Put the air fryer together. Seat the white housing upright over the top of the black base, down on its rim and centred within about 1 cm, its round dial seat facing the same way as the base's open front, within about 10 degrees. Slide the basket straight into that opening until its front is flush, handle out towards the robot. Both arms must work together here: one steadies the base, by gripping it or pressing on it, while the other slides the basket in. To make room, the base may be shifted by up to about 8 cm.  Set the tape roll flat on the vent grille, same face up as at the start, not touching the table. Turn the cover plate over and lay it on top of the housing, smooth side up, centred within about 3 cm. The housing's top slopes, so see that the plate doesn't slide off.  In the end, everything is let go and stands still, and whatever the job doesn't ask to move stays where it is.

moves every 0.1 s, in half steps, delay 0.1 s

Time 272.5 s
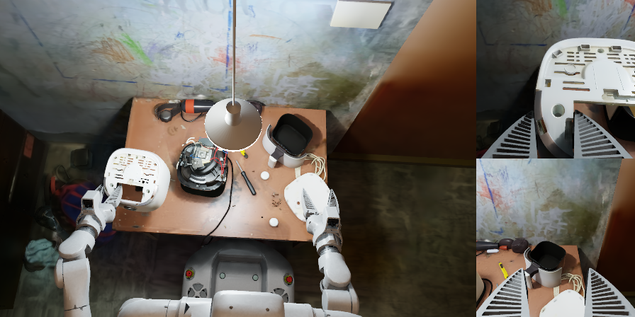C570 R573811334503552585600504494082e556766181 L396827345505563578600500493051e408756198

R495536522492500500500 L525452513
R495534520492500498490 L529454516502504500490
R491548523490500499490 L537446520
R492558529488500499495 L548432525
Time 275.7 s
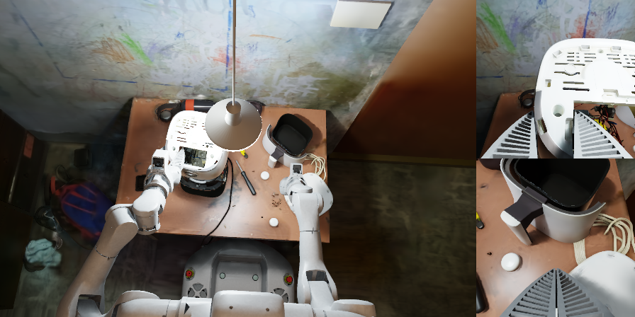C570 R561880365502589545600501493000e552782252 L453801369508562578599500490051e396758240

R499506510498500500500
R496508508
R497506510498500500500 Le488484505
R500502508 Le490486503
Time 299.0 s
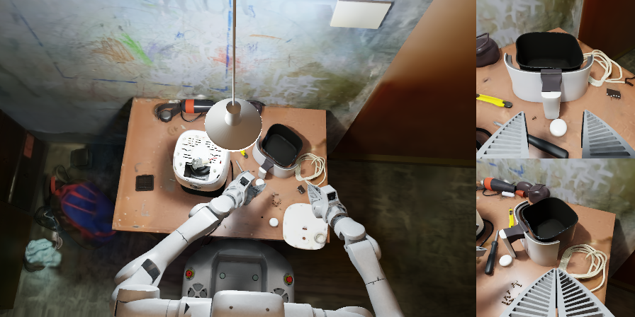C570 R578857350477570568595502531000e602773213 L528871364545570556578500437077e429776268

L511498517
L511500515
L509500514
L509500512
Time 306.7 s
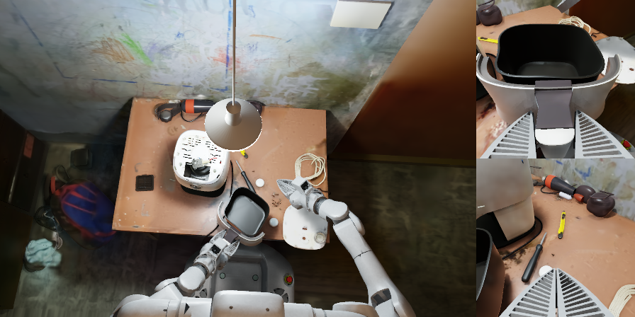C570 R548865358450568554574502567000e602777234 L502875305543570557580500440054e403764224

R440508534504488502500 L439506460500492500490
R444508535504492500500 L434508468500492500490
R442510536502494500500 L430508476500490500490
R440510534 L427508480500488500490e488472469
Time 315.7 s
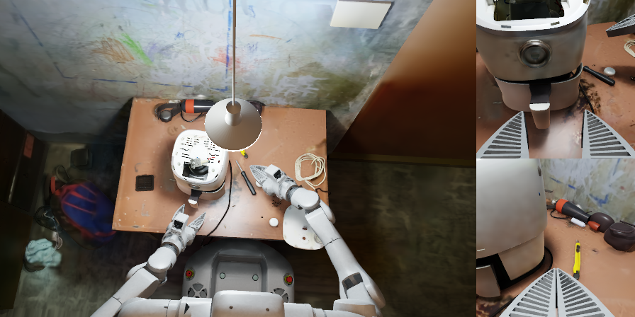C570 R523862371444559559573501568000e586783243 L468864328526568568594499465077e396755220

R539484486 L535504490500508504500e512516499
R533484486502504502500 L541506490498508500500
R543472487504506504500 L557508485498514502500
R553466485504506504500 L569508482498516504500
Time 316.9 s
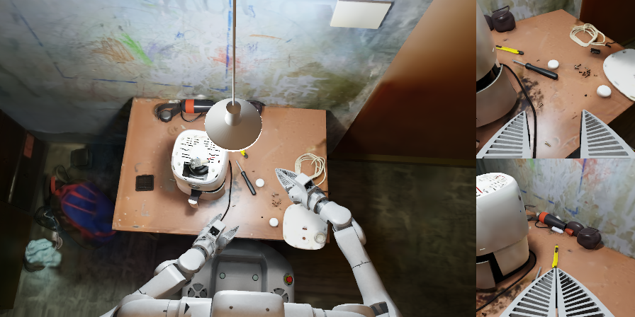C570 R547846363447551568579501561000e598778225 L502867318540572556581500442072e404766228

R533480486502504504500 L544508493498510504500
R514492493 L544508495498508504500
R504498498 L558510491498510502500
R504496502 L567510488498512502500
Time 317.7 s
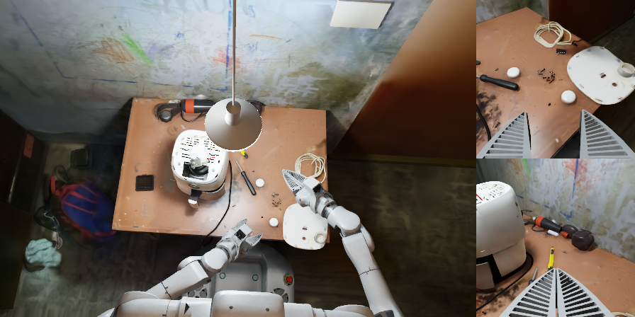C570 R552843361447549569580502560000e600777221 L526870312547574548571500430068e415775237

L546508499500508502500
L546508499498506502500
L558514493498508502500e551522515
L572512492498510502500e559524519
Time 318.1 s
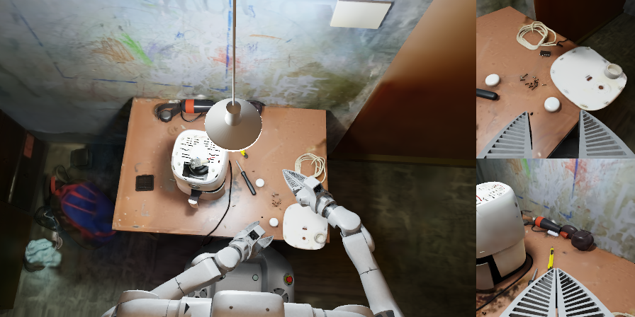C570 R552843361447549570580502559000e600777221 L537872311549575544567500425067e423779242

L550510491498506502500
L550508495500506502500
L560514492500506504500
L570514496498506502500
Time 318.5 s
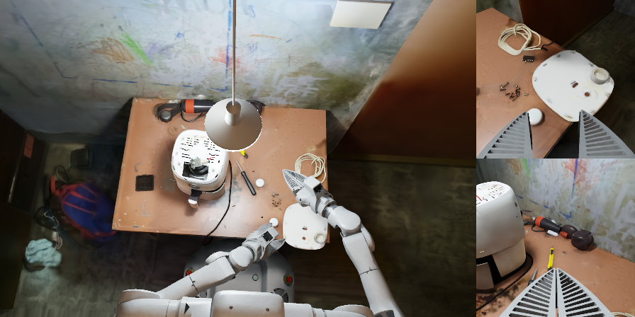C570 R552843361447549570580502559000e600777221 L549874308551576540562499422067e432783245

L548508501
L546510499500504502500
L560514492500508504500
L572514496500508504500
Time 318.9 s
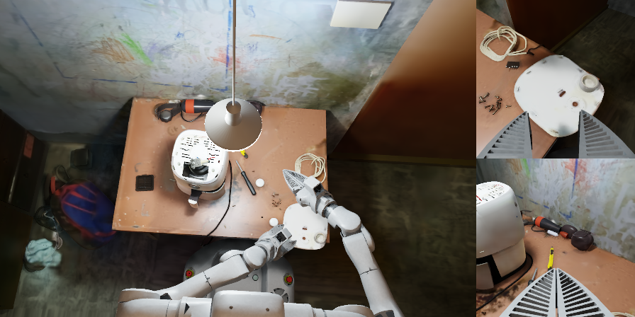C570 R552843361447549570580502559000e600777221 L561876307552577538559499420067e442785249

L548508501
L550508499500504502500
L560512496500506502500
L570510498500506502500
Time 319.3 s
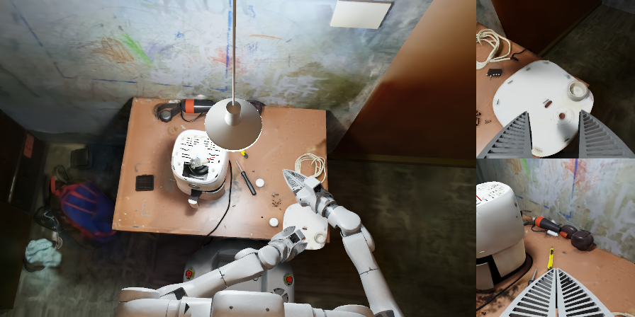C570 R552843361447549570580502559000e600777221 L572878306552578535556500417067e452785253

L552506501
L544504499500504500500
L538506498
L536506498500504502500
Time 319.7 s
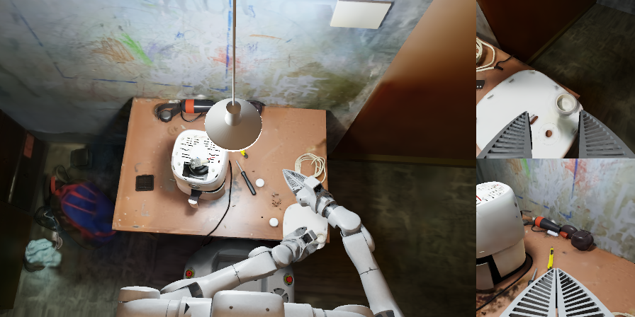C570 R552843361447549570580502559000e600777221 L583880305553578533554499416067e462783257

L530506498
L524504501
L518504499
L514504499500502502500
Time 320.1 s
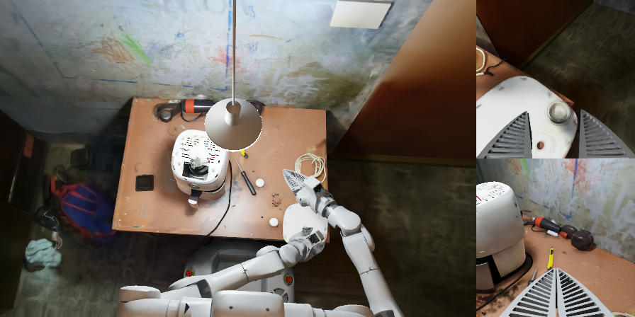C570 R552843361447549570580502559000e600777221 L588880304553578532552499415067e468782259

L512504501
L510502501
L510502497
L510504497502502500500
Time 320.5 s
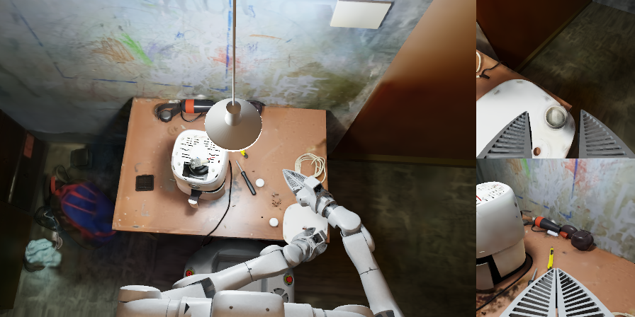C570 R552843361447549570580502559000e600777221 L591881304553579531552499414067e470781261

L508504500
L502504502
hold
hold
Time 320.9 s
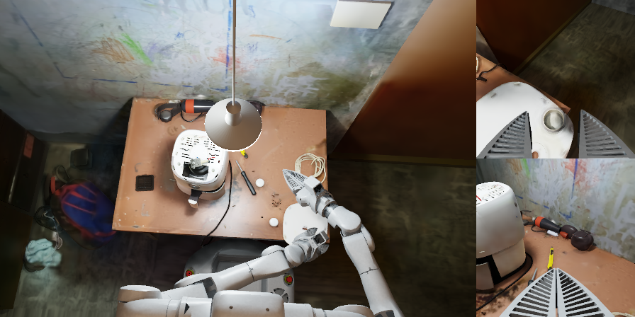C570 R552843361447549570580502559000e600777221 L592881304554578532551499414067e472781261

hold
L504524502
L508542506
L508540506
L508530508
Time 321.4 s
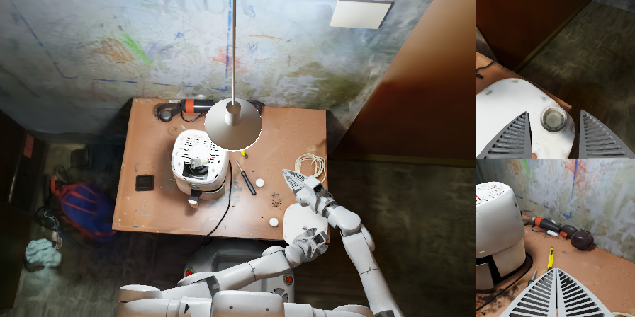C570 R552843361447549570580502559000e600777221 L593886305553578532551500414067e474779262

L508526506
L508524506
L508518506
L506512504
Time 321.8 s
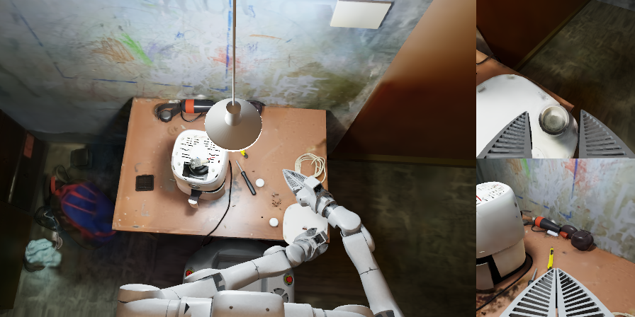C570 R552843361447549570580502559000e600777221 L594892306553578532551500414067e479777265

L504510502
L502512502e515486517
L502512502e515486519
L499510512
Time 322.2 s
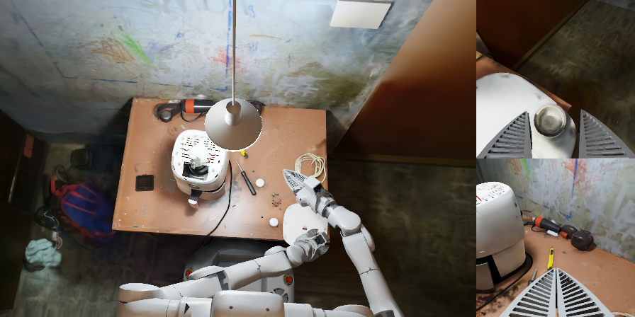C570 R552843361447549570580502559000e600777221 L596894305554578531551499414067e482775267

L500510506
L500506500
L500502498498500500495
L500502498498500500495
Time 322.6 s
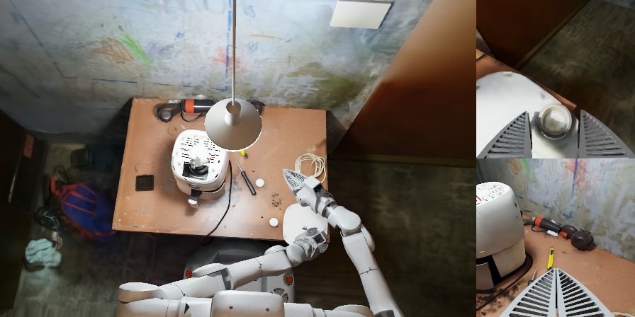C570 R552843361447549570580502559000e600777221 L596895307553578532551500414066e485773268

L500502500500500500492
L498502498500500500492
L500500500500500500492
L498502500500500500492
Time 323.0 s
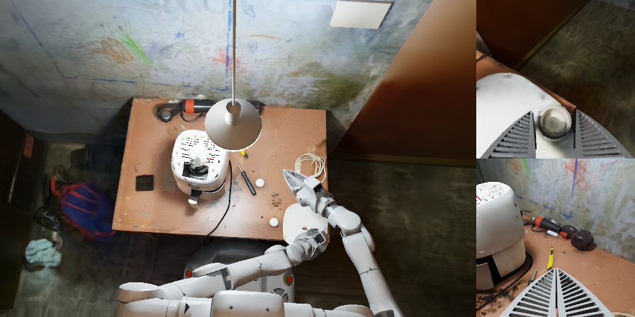C570 R552843361447549570580502559000e600777221 L596895307554578532551500414053e485773269

L498502498498500502492
L500500498500500500492
L500500500500500500492
L500500502500500500495
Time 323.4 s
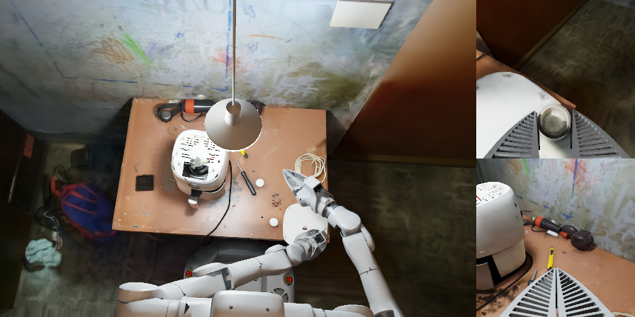C570 R552843361447549570580502559000e600777221 L596895307553579531551500414044e485773269

L500500500500500500495
L500500500500500500506
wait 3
L498484500
L494468500
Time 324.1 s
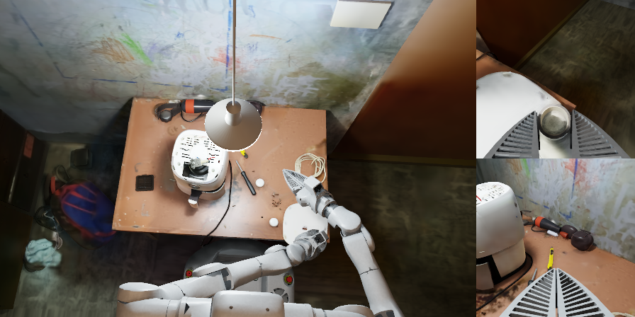C570 R552843361447549570580502559000e600777221 L596895307554578531551500414044e484773268

L482450499
L470442498
L476464499
L456486501500494502500
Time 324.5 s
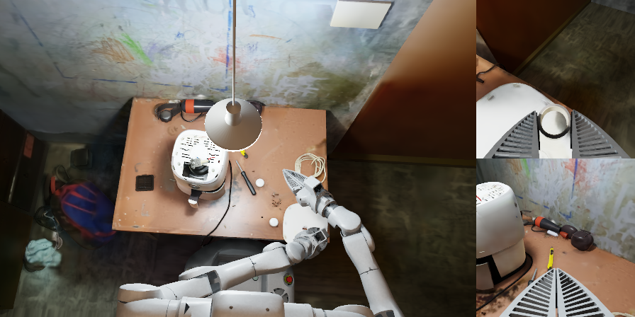C570 R552843361447549570580502559000e600777221 L594885307554578531550500414044e473778266

L436492504500490500500
L428494500498492500500
L424502501498492502500
L422502503500490502500
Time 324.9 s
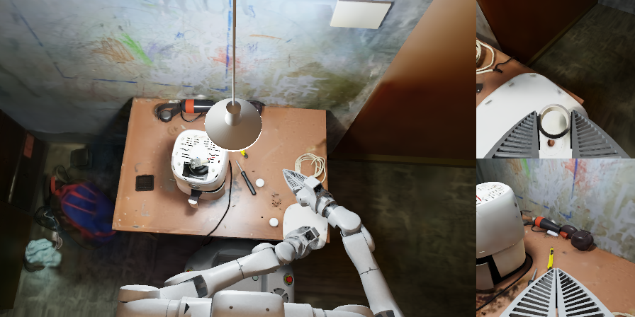C570 R552843361447549570580502559000e600777221 L583882308552578534555500416044e463782262

L418504501500490502500
L440506498498494500500
L442506499498494500500
L432502502500492500500
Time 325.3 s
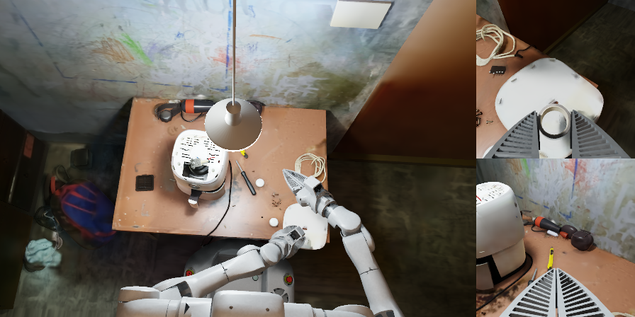C570 R552843361447549570580502559000e600777221 L570882310550578537560500420044e452784257

L422502503500490502500
L442504499498492502500
L444502499498494500500
L432500502500492500500
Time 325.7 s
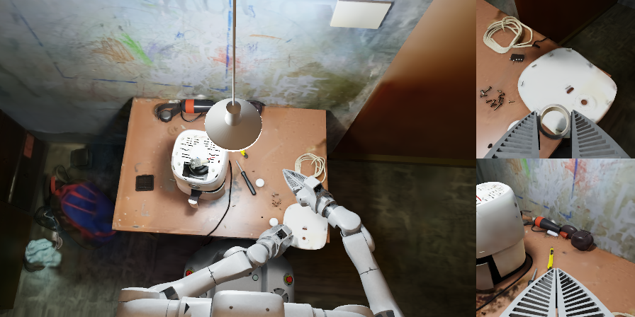C570 R552843361447549570580502559000e600777221 L557882311548578540564500423044e442784253

L422502503500490502500
L446502497500494500500
L446502499500494500500
L434500502498492500500
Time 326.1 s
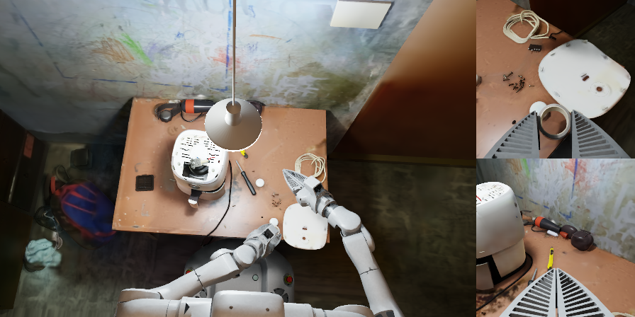C570 R552843361447549570580502559000e600777221 L545882312546578542568500427044e433783248

L424500503498490500500
L446500499500494500500e468490468
R500502496500500498500 L446502497500494500500e470490466
R502504492 L438500498500492500500
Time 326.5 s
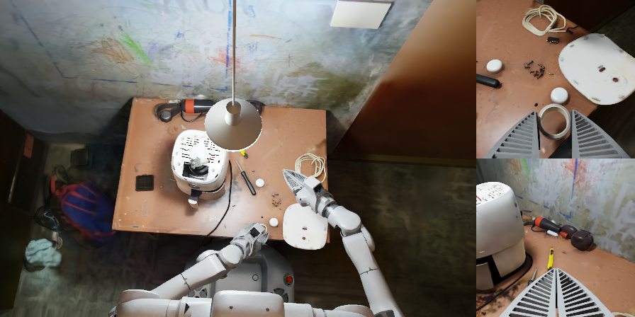C570 R552843361448549570581502559000e600777221 L532881313543578545572500431044e425780243

R501506488502500496500 L426500500500490500500
R501508488 L448500495498494500500
R503512476504500492514 L448502497498494500500
R506520462505498486507 L436500502500492500500
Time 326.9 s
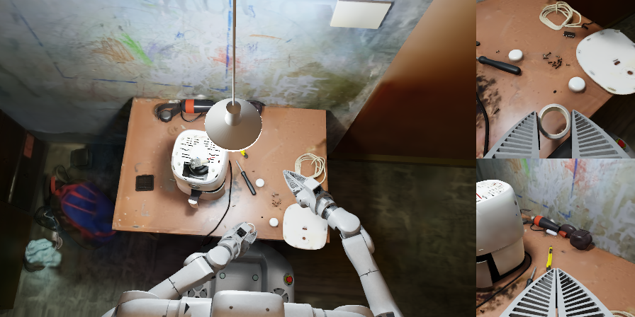C570 R553844360449549571581499559000e600776219 L520881314540579547576500435044e419777238

R505526452505498484506 L424500501500490500500
R502520462501498488500 L450500495
R501524454503498486506 L450500495500494500500
R507532442507498480506 L438498502500492500500
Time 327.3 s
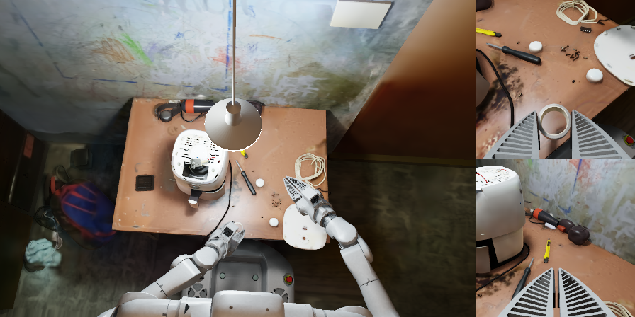C570 R554847354454551572580489559005e601774212 L508881315538578549579500439044e412773235

R504540428507498480500 L426500500498492500500
R501528444503498486500 L450500497
R501528444503498486507 L450500499500494500500e480480475
R504530440507498480507 L438498504500492500500e480478471
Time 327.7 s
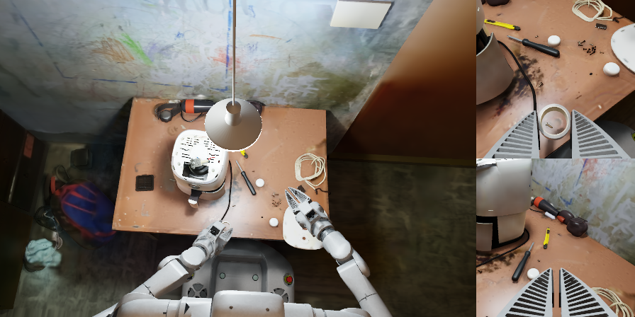C570 R557852344460553575578476558010e602770204 L496880317535579551582500443044e406768231

R504538426507498478500 L428502500500490500500
R499526446503498486500 L452502495500494500500
R501528444503498486506 L452504499498494500500
R504528440509498479506 L436502508498492498500
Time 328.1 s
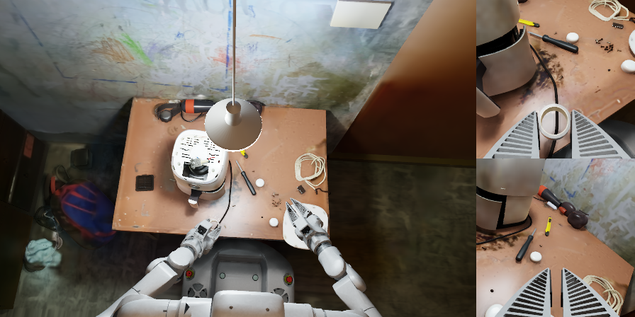C570 R559857334467555577574464557015e601767196 L484880318532578553585500448044e402764227

R504538426507498478500 L425502512500490500500
R503528448503498486500 L452504501
R505528448503498486507 L456504507498496500500
R508532437507498480507 L443504517498492500500
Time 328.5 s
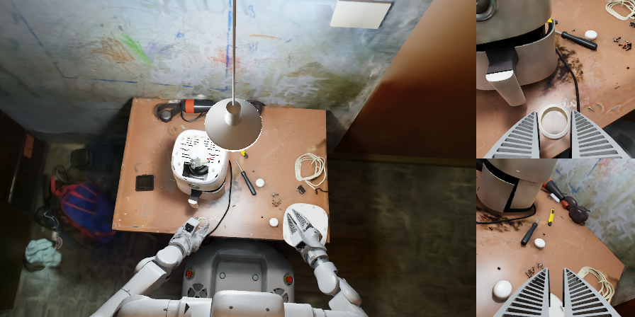C570 R560862325473554580567451556020e600763191 L473880320530578555588500452044e399760226

R507540423507498476500e474486461 L427504524500490500500
R503526450503500486500e478492473 L457504511
R503528448503500488506 L457504515500496500500
R506532440507498480506 L447504525500494500500
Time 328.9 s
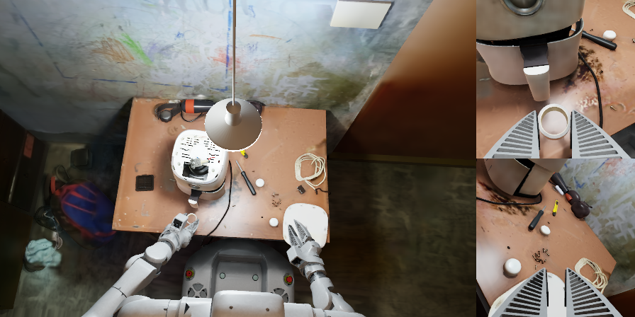C570 R562867315480553582560440553026e597762185 L462880325527578556590500457044e397758226

R507540423507498476500 L432504534500490500500e498496498
R507526451503500486500 L459502520500494500500e502500496
R509528449503500486507 L463504522500494500500
R511530441507500480507 L450506533500494500500
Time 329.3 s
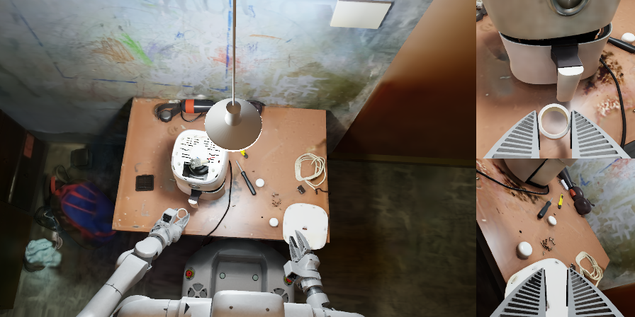C570 R564872305486551585551430550031e594761182 L452881330525578557592500461044e396757226

R510540425507500476500 L437504546500492500500
R509528451503500484500 L460500530
R510528463501500484505 L462500534500494500500
R514530465505498480505 L454504543500492500500
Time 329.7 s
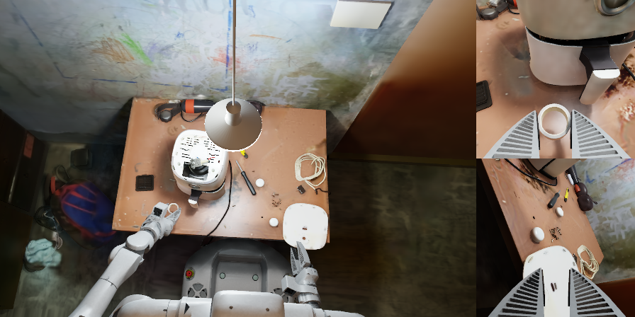C570 R566878294492549587541422547036e589762180 L443882336522579558594499465044e396757229

R515538457507498476500 L441504554500492502500
R513524475505500484500 L462502536
R515526489503500484500 L460500538500494500500
R520532495503498478500 L450504543500492500500
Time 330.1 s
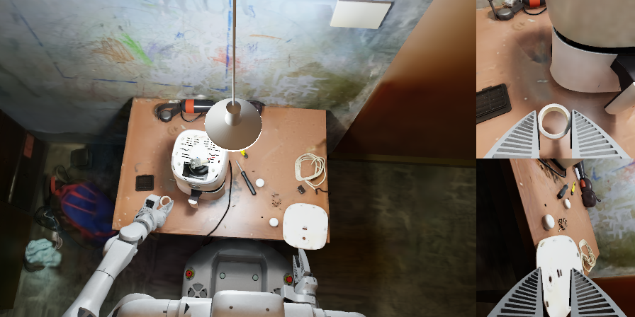C570 R569884288498546589531416545039e584764182 L434882343519579559595500469044e396757233

R524540493502498474500 L441504554500490500500
R514524497503500484500 L462500538502494500500
R514526501503500484500 L462500538502494500500
R518532501503498478500 L453502545500494500500
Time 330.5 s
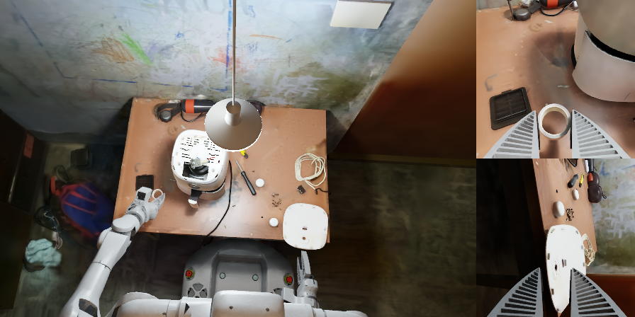C570 R574890287503545589519412543039e578769186 L425883351516579559596500473044e396758238

R524538501502498474500 L443502555500492500500
R514524503503498482500e456526533 L462500538e509510521
R502510506502500492500e471512514 L464508536502494500500e512514525
R496502502 L462520536
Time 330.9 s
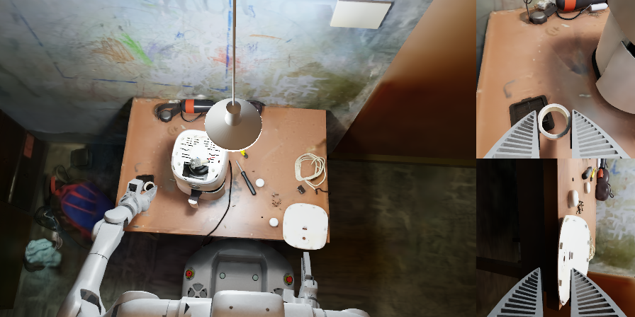C570 R578895286509542590506409542039e572774192 L416884359514579560597500477044e397759243

R494500500 L460516542500496500500
L470516536
L482520527
L489522519
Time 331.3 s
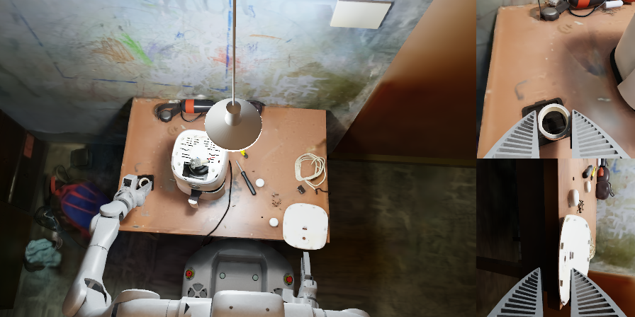C570 R578895286509542590506409542039e570775192 L410889364513579560598499479044e399761250

L491516517
L493514514
L495510512
Re486498497 L498508508
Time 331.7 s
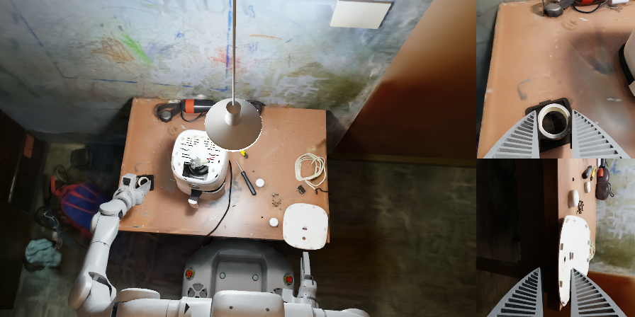C570 R577895287509542590506409542039e570775192 L408892367513579560598499480044e401763255

Re486498497 L500510504
R497506490 L500512502
R498504494 L500510504
L500508504
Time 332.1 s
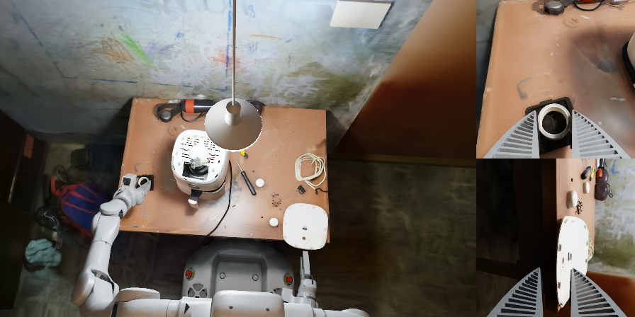C570 R577895287509542590506409541039e569775192 L408895367513579560598499480044e403764256

L502504504
hold
hold
hold
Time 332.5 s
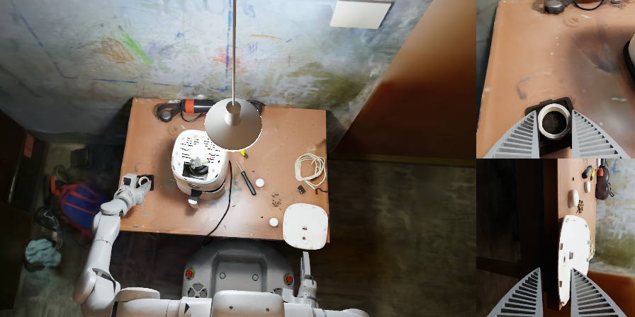C570 R577895287509542590506409542039e569775192 L408895368513579560598499480044e403764257

hold
R500502508 L500500500500500500525
R503506518500498500500 L500500500500500500525
R506508530 L500500500500500500517
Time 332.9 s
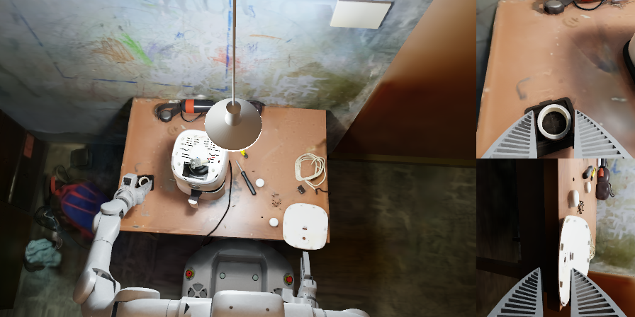C570 R577896287509543590506410542039e569775192 L408895368513579560598499480058e403764257

R506508540
R504510538 L498470496
R502510534 L498440492
R499506524 L495458488
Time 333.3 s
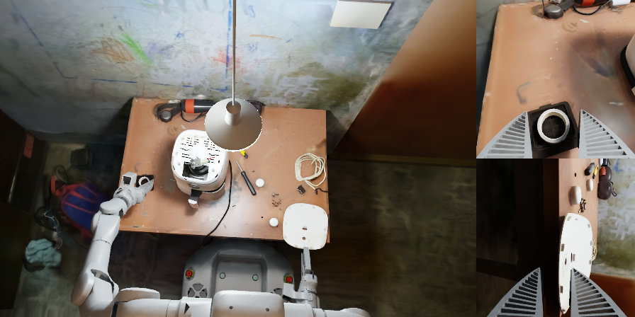C570 R579898292508543590505410542039e569777196 L408891369513578561598499480067e402763255

R497504522 L497464476
R497506520 L494450472
R499506522 L494446470
R499504516 L496460466
